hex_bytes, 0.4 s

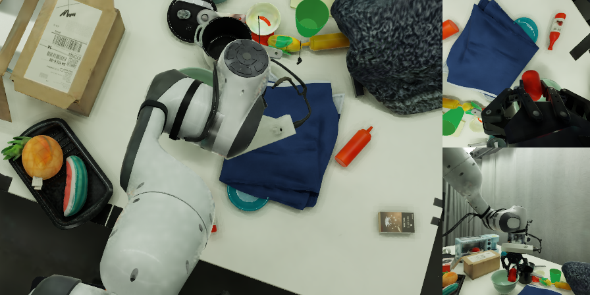R 16 1172 305, -6 100 -5, -92 -7 -37, 40. Camera 1322, 0 98 22, 100 0 0

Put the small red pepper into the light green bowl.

62A95D82B8178E38B1FF6
